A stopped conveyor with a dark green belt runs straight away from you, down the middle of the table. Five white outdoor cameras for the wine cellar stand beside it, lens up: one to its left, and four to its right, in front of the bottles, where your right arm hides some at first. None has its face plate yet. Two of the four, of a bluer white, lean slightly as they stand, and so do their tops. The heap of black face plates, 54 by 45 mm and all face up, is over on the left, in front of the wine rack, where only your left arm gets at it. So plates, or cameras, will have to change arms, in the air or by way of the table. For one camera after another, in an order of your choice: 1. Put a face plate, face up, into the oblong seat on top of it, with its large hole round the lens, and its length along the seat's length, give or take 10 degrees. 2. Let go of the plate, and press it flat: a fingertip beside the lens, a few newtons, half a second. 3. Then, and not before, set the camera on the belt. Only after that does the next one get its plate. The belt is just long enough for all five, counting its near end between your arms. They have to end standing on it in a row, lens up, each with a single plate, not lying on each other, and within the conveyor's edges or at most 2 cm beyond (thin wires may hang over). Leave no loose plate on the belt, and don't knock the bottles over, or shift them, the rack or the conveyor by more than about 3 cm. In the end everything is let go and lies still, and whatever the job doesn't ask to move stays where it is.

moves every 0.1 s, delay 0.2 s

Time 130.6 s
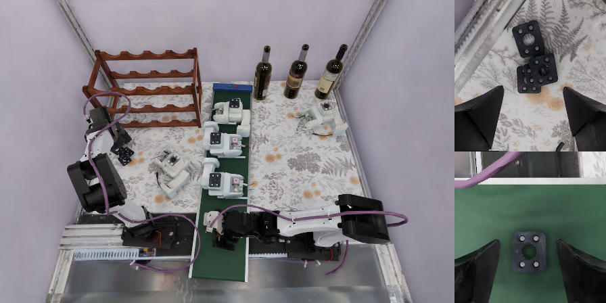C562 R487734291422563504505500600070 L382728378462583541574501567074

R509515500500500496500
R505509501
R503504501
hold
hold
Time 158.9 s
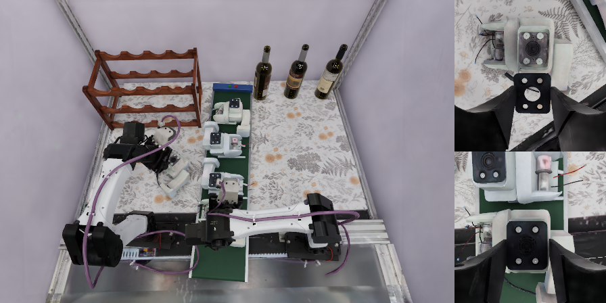C562 R497708310505565576600499494050 L438713353536583544578500437043

R493519504
R494516503500499501490
R495512501
R495511498498499501490
R495514495496499500490
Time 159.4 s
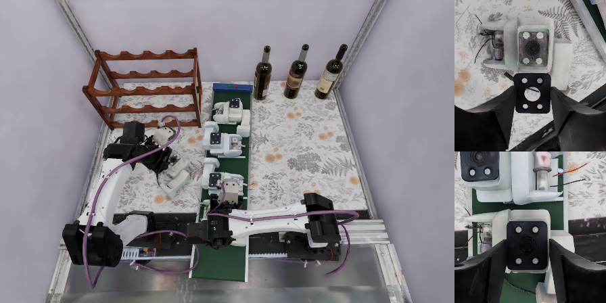C562 R498714312506565576600497494050 L438713353536583544578499437043

R495512495496499499539
R495509495496500500539
R495509495496500500536
R495509495496500500500
R495509495496500500500
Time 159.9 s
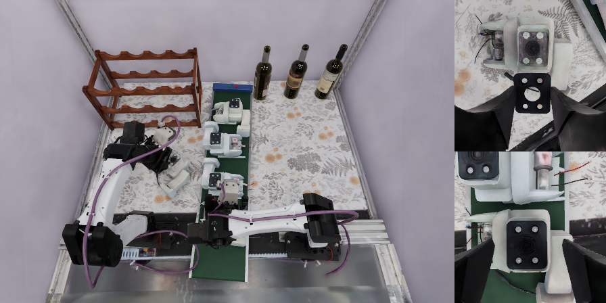C562 R498715312506565576600497494087 L438713353536583544578499437043

R495509495496500500500
R496508495496500500500
R498495491496500500500
R500481488497499499500
R498464486
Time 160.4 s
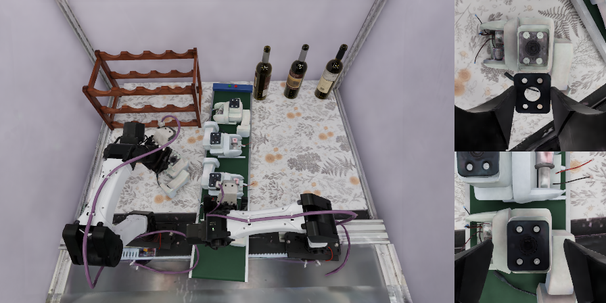C562 R497716312507565575600496494087 L438713353535583544578500437043

R498453486498498500500
R504461500499497500500
R513473515499496500500
R528484538499495498500
R537485554499495500500
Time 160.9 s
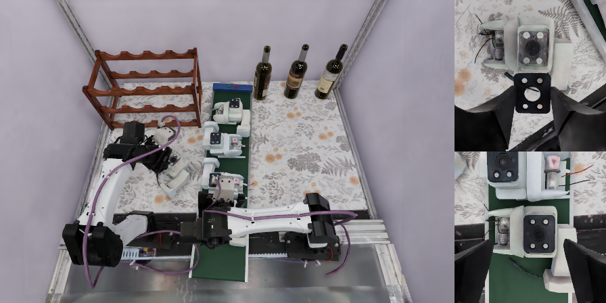C562 R494705310503567574600499497087 L438713353535583544578500437043

R547485562499494501500
R549486560500492502500
R552489553500490501500
R553491548500489501500
R556492541500489501500 L504496512503499501490
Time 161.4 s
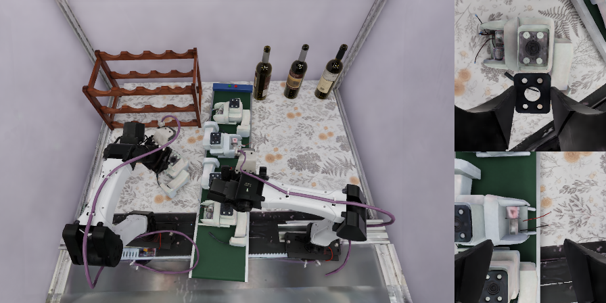C562 R517702334507568573600495495087 L438713353535583544578500437043

R559493536500489501500 L508492524506499501490
R557493528500491502500 L519495534507500502490
R555493522500492503500 L527499542507501502490
R540492517502493504500 L524510532504501501490
R528491515504494504500 L517518522502500501490
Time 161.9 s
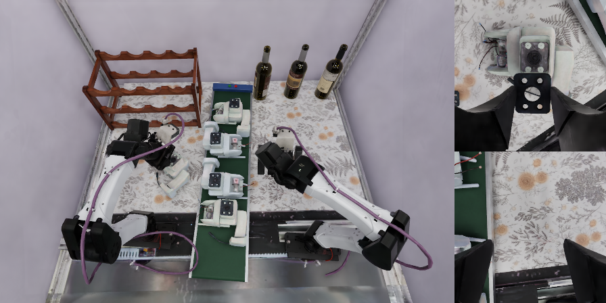C562 R547700348509570571600494493087 L442712358535583544576503435043

R511489513506495505500 L507516512
R501488514507496505500 L503517505501498500490
R495490511507497505500 L501516501
R493491509506497505500 L501513501
R492492506506497505500 L501509502
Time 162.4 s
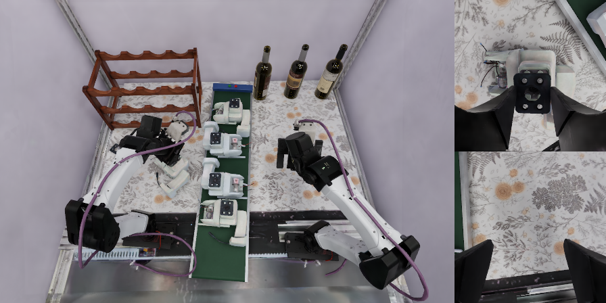C562 R557699351509569572600494493087 L446716362534582545575505434043

R492493505505497505500 L501509501
R493493505505498505500 L501510500
R493494505505498504500 L501510500
R494494505504499504500 L501509500
R496496503503499503500 L501505501
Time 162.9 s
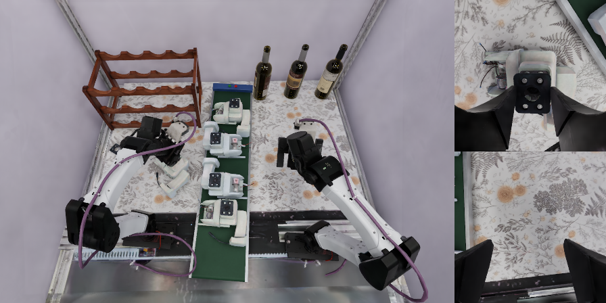C562 R557698353507568573600497494087 L446717362534582545575505435043

R497498502 L501502501
R498499501
hold
hold
hold
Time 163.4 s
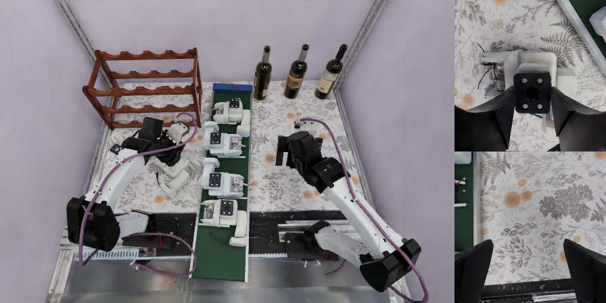C562 R555696353504565576600500495087 L447718363534582545576505435043

L500503499498501500490
L500507499497501501490
L500506499497501501490
L500504499
L498502499499500501524
L498502499499500501524
L498502499499500501523
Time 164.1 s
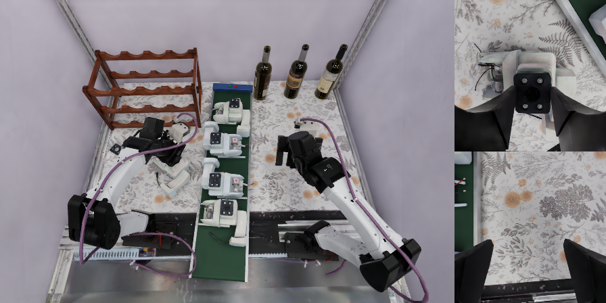C562 R555696354504565576600500495087 L447720363534583544576503435043

L498502498
L498501498
L499501498
L499501498
L499489498
L499476497501500500500
L500470497
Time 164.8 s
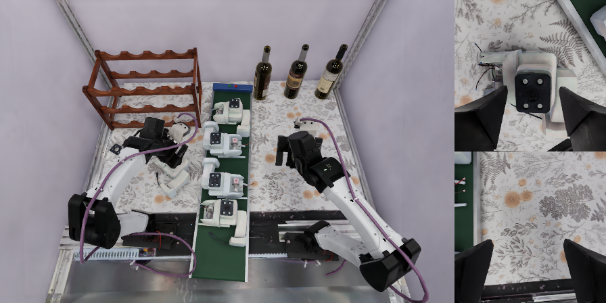C562 R555697354504566575600500495087 L447720362533584543576503435065

L502465500504499499500
L507476489504499499500
L511489476503499499500
L512500476
L509511480501499499500
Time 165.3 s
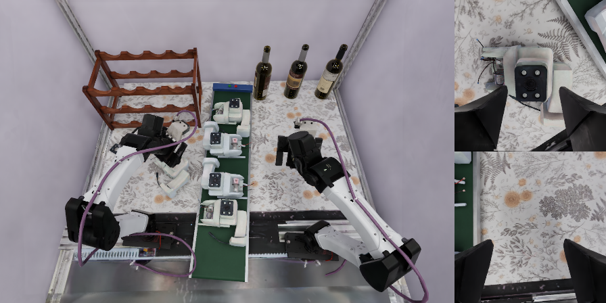C562 R555697353504566575600499495087 L448714360533584544575505434065

L503514490499498499500
L502512498499498499500
L502502504
L503497506503499498500
L503496506503499498500
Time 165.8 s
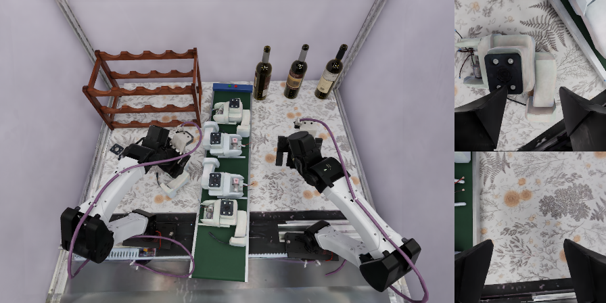C562 R555697353504566575600499495087 L449719352533585540575503434065

L503497506503499498500
L503497505503499498500
L503497505502499498500
L502497504
L502497503
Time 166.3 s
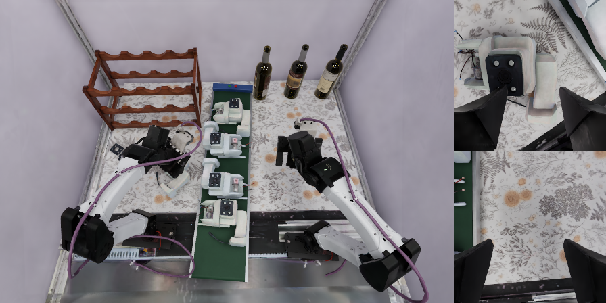C562 R555697353504566575600499495087 L450719353533585542575503434065

L502498502
L502498501
L501498501
hold
hold
